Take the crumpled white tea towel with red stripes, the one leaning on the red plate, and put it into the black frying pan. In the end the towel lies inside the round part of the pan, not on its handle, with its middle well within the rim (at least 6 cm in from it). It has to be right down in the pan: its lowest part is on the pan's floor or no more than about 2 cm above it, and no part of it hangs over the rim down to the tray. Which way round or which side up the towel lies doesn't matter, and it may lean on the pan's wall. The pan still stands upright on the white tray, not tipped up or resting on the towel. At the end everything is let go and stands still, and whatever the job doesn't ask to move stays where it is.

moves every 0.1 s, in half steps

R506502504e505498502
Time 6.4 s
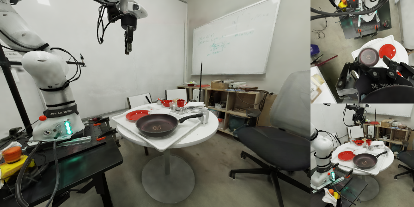C516 R464478407485599495467499594087e361409373

R523510518497506499500e524494509
R551522541496510495500e549488522
R582538571492518492500e582482538
R609556603491524491500e616480556
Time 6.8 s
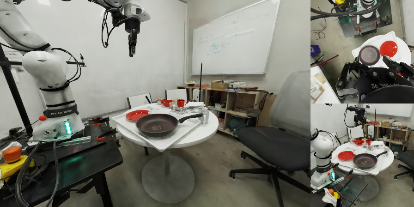C516 R470482412488599495472502596087e366408376

R630578631490528491500e648484577
R644602657490532491500e671496595
R647628680491536491500e688512614
R610598635495528493500e644516589
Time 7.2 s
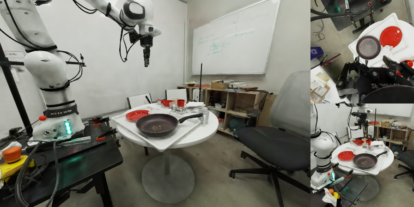C516 R488497433493599492486507599087e386407387

R602616647498528495500e646532597
R597636665500532491500e645550605
R592668693502538490500e650572622
R565632653502528495500e616562600
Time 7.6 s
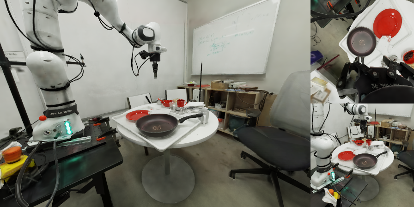C516 R499518456497600492501508600087e405412401

R552654658502530495500e613580608
R544668660506532493500e605596609
R529688671508536494500e601612615
R512702670509536496500e593624616
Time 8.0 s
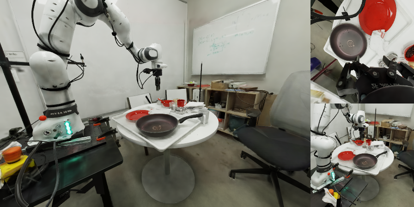C516 R503544478499600495516505599087e419424416

R499696656508534499500e580628607
R493672632508530499500e562618591
R495632603508524499500e546598569
R503584571506518499500e528570544
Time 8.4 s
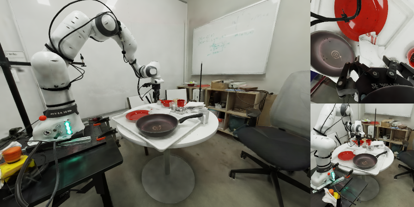C516 R499571496499600498529502596087e428439428

R510538543504512500500e515540524
R514506527504508498500
R513492519504506498500
R508490514
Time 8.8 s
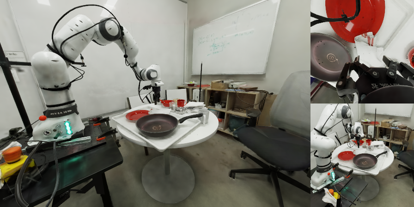C516 R500575499500600499532501595087e430444431

R505492511
R504494509
R503494507
R502496505
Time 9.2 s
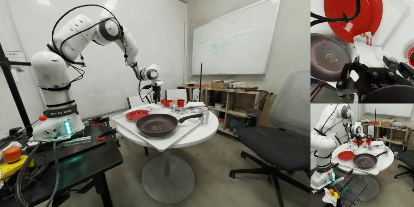C516 R501574500500600500533500594087e430444431

hold
hold
hold
hold
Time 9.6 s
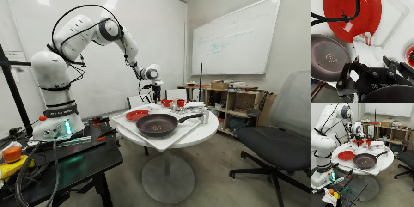C516 R501574500500600500533500594087e430444431

hold
hold
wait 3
R497520499498496501500
R496536500
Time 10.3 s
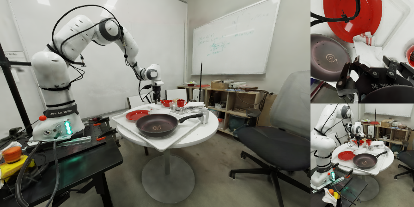C516 R500575500500600500533500594087e430444431

R496558502498490501500
R499574503500486500500
R504580505502484499500
R509580505501484497500
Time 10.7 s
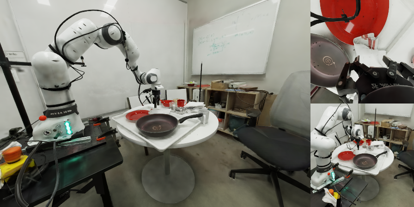C516 R498585499498600499530502595087e432449433

R511572506503488497500
R512564508503490497500
R511552506503492497500
R511542506501492497500
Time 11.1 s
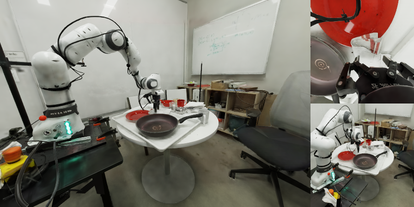C516 R498594500498600499528501596087e434456436

R513532505501494497500
R513524505501494497500
R511518504503494497500
R510516502503494497500
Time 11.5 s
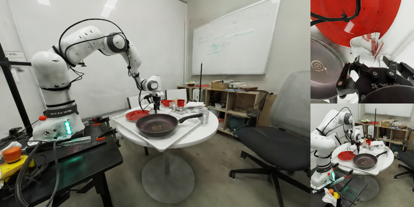C516 R499597500498600499528501596087e435458436

R510510502501494497489
R510508502501494497489
R512504501501494497477
R512504501501494497485
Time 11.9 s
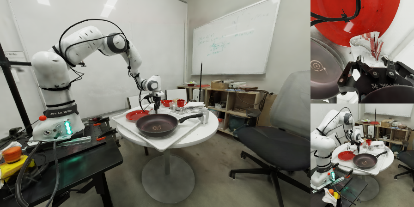C516 R500597501499600500528501596070e435459436

R514500502501494497468
R515498504499494498478
R516496506499494498464
R518494505500494500472
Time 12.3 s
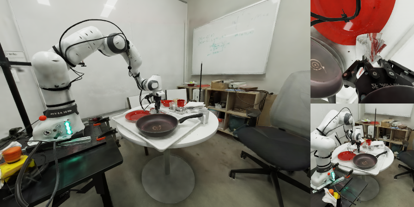C516 R501596502500600500528500596037e435459436

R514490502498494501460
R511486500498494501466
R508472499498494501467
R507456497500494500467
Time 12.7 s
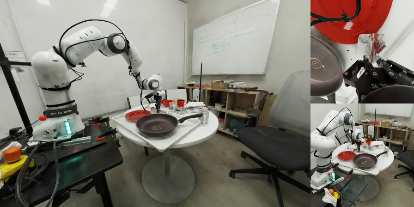C516 R502595503499600500528500596032e435459436

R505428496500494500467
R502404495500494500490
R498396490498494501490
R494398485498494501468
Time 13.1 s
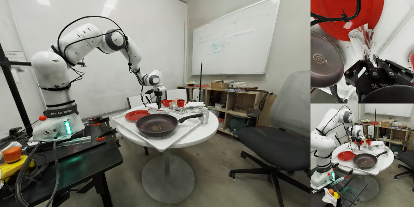C516 R505584505501600501528499596019e434454435

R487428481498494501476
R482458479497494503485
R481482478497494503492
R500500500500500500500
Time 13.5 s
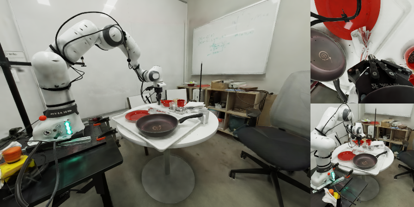C516 R505578504500600500528500596000e432450434

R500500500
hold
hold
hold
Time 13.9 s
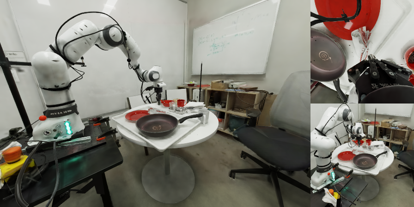C516 R505578504500600500528500596000e432450434

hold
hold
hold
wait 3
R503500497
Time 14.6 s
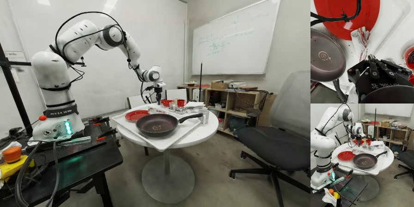C516 R505578505501600501528499596000e432450434

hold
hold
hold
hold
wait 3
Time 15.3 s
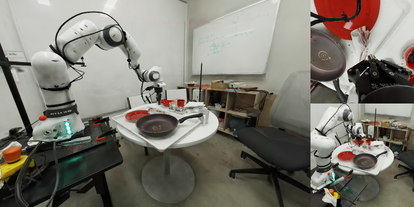C516 R505578505501600501528499596000e433450433

R493506490498500501540
R489512481498502501540
R489510481498502501540
R488510479498502501540
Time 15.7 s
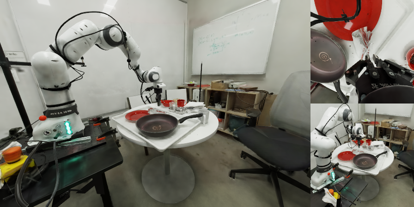C516 R504580503500600500529500596024e433450433

R490506478498502501540
R490504478500502500540
R490502478500502500540
R490500476500502500540
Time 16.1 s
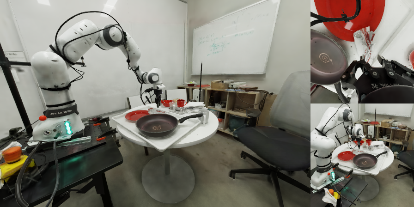C516 R503582501500600500529500596058e433450433

R490498476498502501533
R488496477498502501525
R489492481498502501516
R494490485500502500508
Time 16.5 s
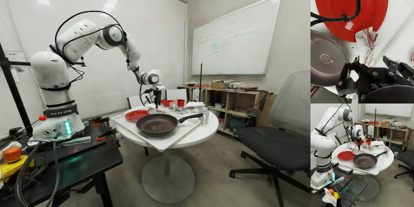C516 R502584499499600500530500595087e433450433

R495486489
R495486489
R496486491
R496486491
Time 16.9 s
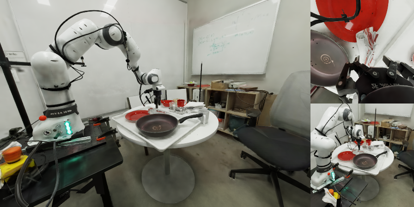C516 R502583499500600500530500595087e433449432

R497488493
R497492493
R498496495
hold
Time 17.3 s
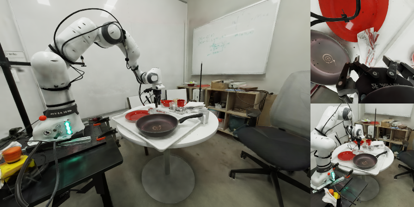C516 R501582498500600500530500595087e432448432

hold
R501502502
R502502504
R502502504
R500502504
R500502504
R500502504
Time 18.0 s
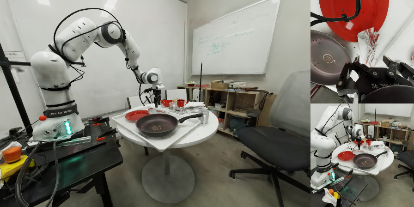C516 R501582497500600500531500595087e432447431

R502502504
R502516505
R504530509
R505550511500496500500
R506562513
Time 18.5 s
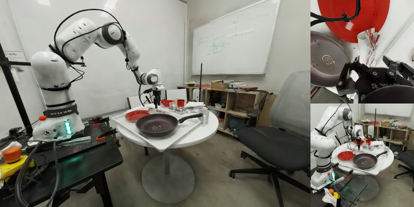C516 R500584498499600500531500595087e433449432

R510554513
R513552514
R515544513
R515540513
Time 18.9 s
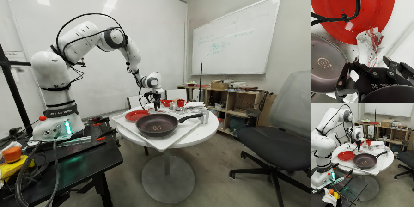C516 R500591498499600500531500595087e434453434

R514530511
R514528511
R513526510
R513528510
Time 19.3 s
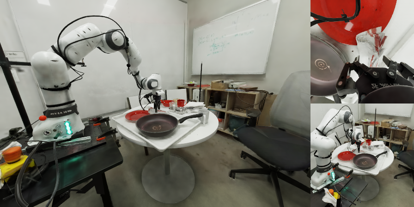C516 R500594498499600500530500595087e435455434

R513526510
R515526509499496498500
R515528509
R514522507499496498460
